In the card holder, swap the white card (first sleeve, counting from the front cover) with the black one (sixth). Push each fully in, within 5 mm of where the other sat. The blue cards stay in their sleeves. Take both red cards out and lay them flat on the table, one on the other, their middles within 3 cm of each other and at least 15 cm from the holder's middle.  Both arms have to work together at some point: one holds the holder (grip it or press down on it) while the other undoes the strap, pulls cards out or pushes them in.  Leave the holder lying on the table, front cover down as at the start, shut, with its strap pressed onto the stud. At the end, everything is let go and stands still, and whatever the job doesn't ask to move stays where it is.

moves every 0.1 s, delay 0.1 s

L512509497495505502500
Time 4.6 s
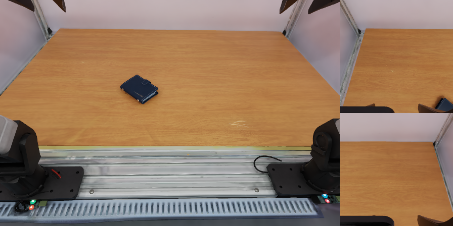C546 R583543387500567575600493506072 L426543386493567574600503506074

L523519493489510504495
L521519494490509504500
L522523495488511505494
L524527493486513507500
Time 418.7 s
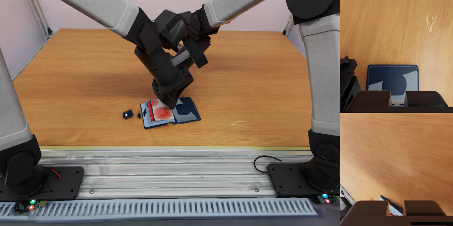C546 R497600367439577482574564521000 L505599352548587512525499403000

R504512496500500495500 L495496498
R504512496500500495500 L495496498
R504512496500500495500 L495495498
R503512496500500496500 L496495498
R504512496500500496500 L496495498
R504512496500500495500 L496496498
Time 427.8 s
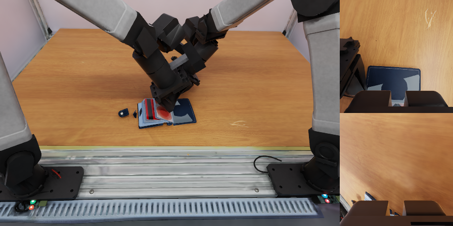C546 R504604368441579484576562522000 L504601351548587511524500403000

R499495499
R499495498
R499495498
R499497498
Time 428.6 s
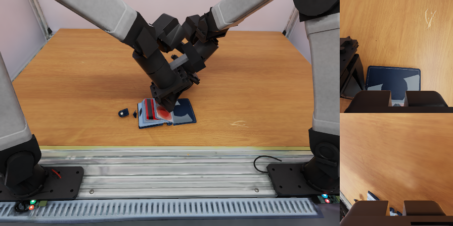C546 R503603368439578484574563523000 L504601351548587511524500403000

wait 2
L501496501501500499500
L501493501
R503498501 L502490502502500498500
R505495502 L503487503503500497500
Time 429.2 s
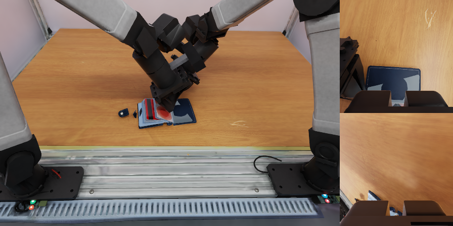C546 R503603367439578483574563522000 L504601351548587511524500403000

R506492504 L503479503503500497500
R506489507 L502472502503500497500
R507482508503499502500 L505465504504500496500
R508476509504499502500 L510459508505500494500
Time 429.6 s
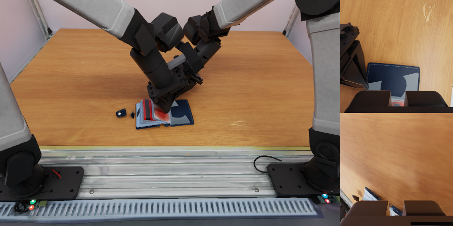C546 R506602366441578481576562519000 L501599349544589509524498403000

R508472511505498503500 L509460511506501492500
R507469514506498503500 L506463512507501490500
R502477513506498503500 L500467511507501491500
R498485512506499503500 L496471508506501492500
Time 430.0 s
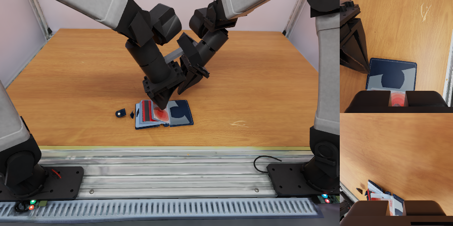C546 R510596366441578480576562518000 L499594349543590510525498403000

R497491509505499503500 L492478504505502493500
R497493508504499502500 L491484501504503493500
R497493507504499502500 L493486501504504494500
R497494508504499502500 L499486502504504494500
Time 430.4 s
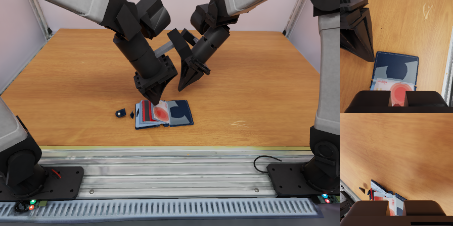C546 R510594367441578481576562519000 L493592349544589512527499404000

R498494507504499502500 L502486503504504493500
R498495506503499502500 L502486503504504493500
R499497504 L500486503504503493500
R499499503 L500485504505503493500
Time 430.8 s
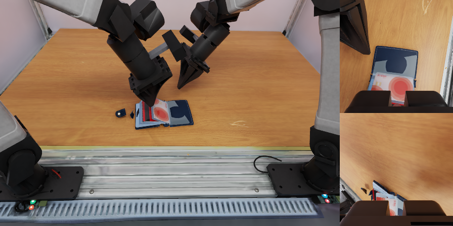C546 R510593369440578482574563522000 L491592348544589511527499404000

R500500501 L500485504505503493500
L502485504504504493500
L505486504504504494500
L507486504504504494500
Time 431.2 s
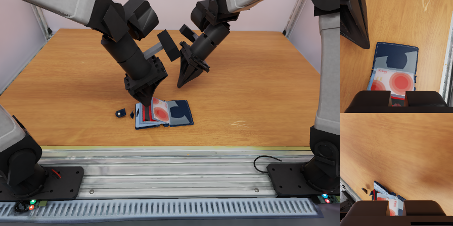C546 R510593369439577482574563522000 L488592347544589512527499404000

L508486504504503494500
L508486504504503493500
L508486504504503493500
L507488504504502494500
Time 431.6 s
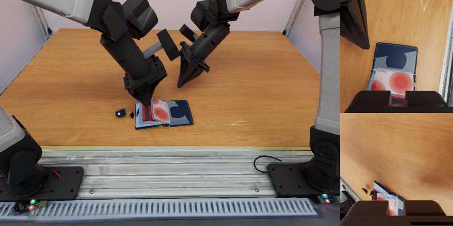C546 R510593369439577482574563522000 L488591347546588512525499403000

L506493504503502496500
L503497503
L501499502
L501499502
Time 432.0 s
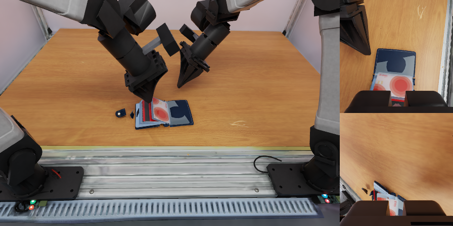C546 R510593369439577483574563522000 L490589348549586513523501403000

hold
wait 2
R491499497500502499500 L490499498500502500500
R482498494500504499500 L479498496500505500500
R476497490499506499500 L470498493500507501500
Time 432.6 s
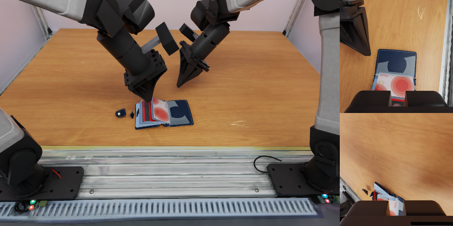C546 R509592370438577484574564523000 L488588348550586513523501403000

R473497484497507498500 L468499490500510501500
R474498482496508497500 L480500492500509500500
R477502482495509495500 L491501494500507500500
R483509484495507495500 L498502495500504500500
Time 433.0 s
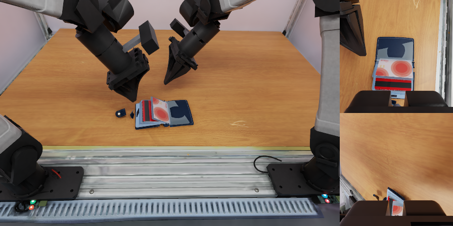C546 R498589368435575489572566522000 L480587347551586511517502402000

R486514486495506495500 L498503495
R489517489495505495500 L498503495
R490521489495504494500 L498502495
R495522490495503494500 L498502496
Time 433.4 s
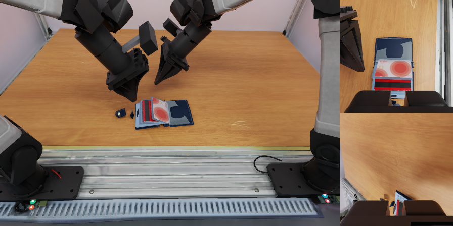C546 R492588367434575491573566520000 L480587347551585510515502401000

R498522491495502494500 L499501497
R501524492495502494500 L500501498
R501526493495502494500
R501529492495501494500
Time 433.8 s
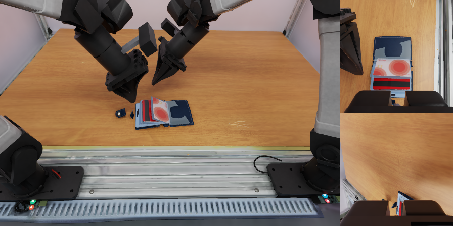C546 R491588366434575492573566519000 L479587346551586509515502401000

R501531491494501493500
R501533490494501493500
R500532490494501494500
R500531489494501494500
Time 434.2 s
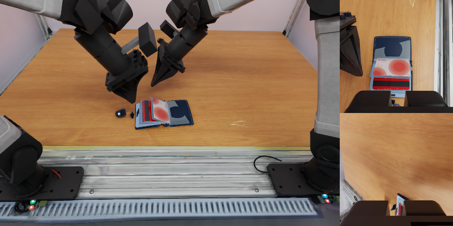C546 R490590367434575492573566519000 L479587346551586509515502401000

R500532488494501493500
R500533488494501493500
R500534488494501493500
R500533488494501493500
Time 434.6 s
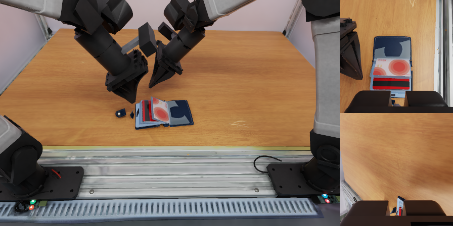C546 R488592367434574493572566520000 L479587346551586509515502401000

R500533488493502493500
R498531488494502493500
R497529488494501493500
R497528488494501493500
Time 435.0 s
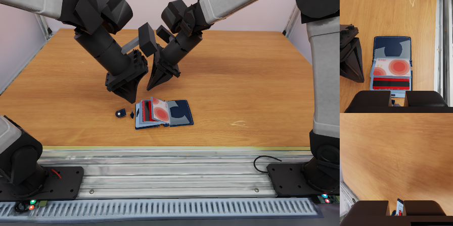C546 R487594366434575492573566519000 L479587346551586509515502401000

R496526490494501494500
R497523492495502494500
R498521494496502495500
R498517496497502495500
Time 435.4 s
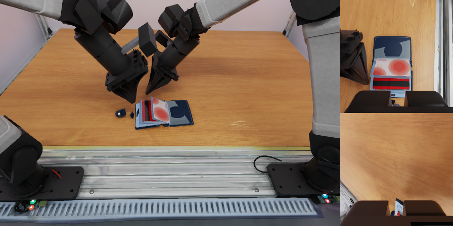C546 R486596365435576491574565518000 L479587346551586509515502401000

R499515496497501495500
R499512497497501495500
R499511497496501495500
R500512496496501495500
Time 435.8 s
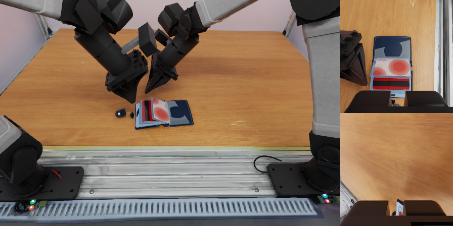C546 R485595365435576491574565518000 L479587346551586509515502401000

R501515495496501495500
R501517495496501495500
R501516495496501495500
R501517495496501495500
R501517495496501495500
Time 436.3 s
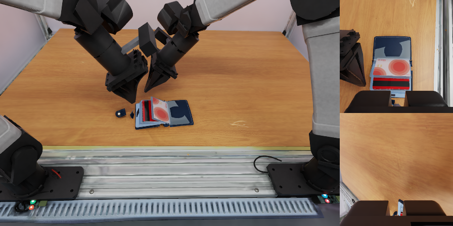C546 R485595366435576491574565518000 L479587346551586509515501401000

R501515495497501496500
R500511496498501497500
R500505497
R501503498
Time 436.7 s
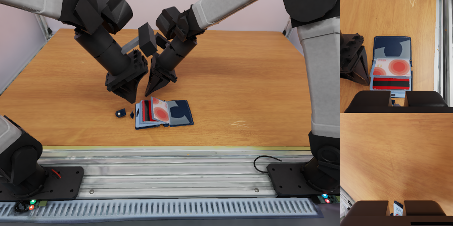C546 R485598365438577490576563516000 L479587346551586509515501401000

R501502499
R501502499
R501502499
R501502499
R501502499
R501502499
R501502499
R501501499
R501501499
R501501499
R504497498
R507493497
R509489497
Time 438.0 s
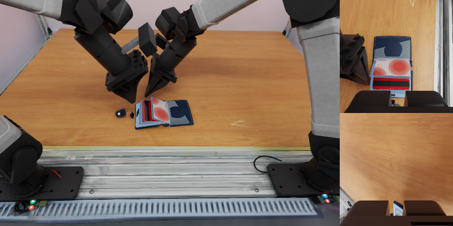C546 R485598364438578490576563515000 L479587346551586509515501401000

R511483497
R512481498
R515481498502499502500
R518483498503499503500
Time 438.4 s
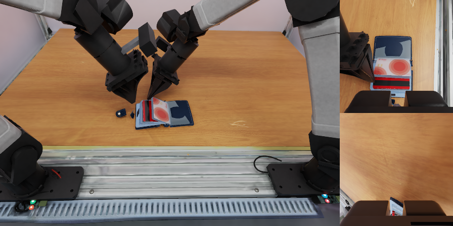C546 R488599362440579488578561513000 L479587346551586509515502401000

R519485499503499503500
R514486500503499502500
R509488502503499502500
R506491502504498502500
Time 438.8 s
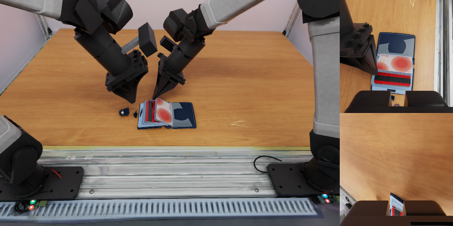C546 R491598361440579487578562512000 L479587346551586509515502401000

R506494501504499502500
R506497501504499502500
R507499500503499501500
R506501500
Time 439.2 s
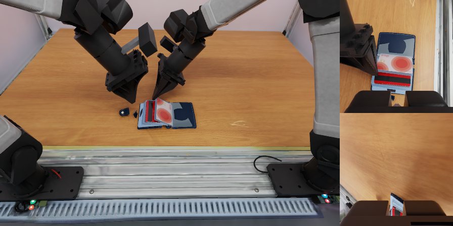C546 R491598361438578488576563513000 L479587346551586509515502401000

R505502500
R503503500
R502505500
R501506501
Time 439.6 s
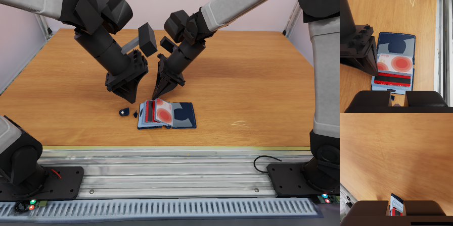C546 R491598361437577488576564514000 L479587346551586509515502401000

R501507502
R499508501
R498509500
R497508500
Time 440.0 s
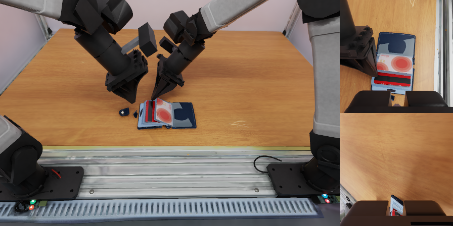C546 R490599361437577488575564515000 L479587346551586509515502401000

R496506500
R495505501
R493504501
R492504501
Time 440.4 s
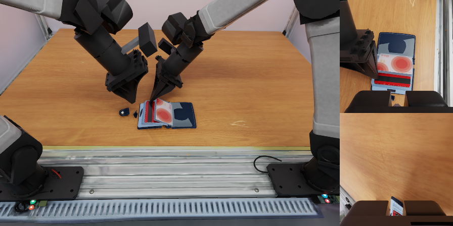C546 R489600361437577488576564514000 L479587346551586509515502401000

R491503502
R493502503
R493501503
R494501503
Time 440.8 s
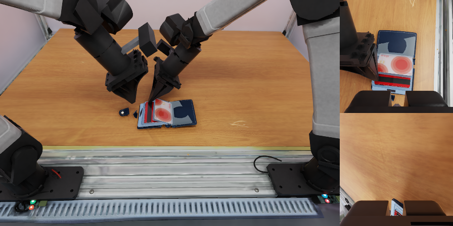C546 R488601361438577488576563514000 L479587346551586509515502401000

R494501503
R495501503
R495501502
R496501502
R498501502
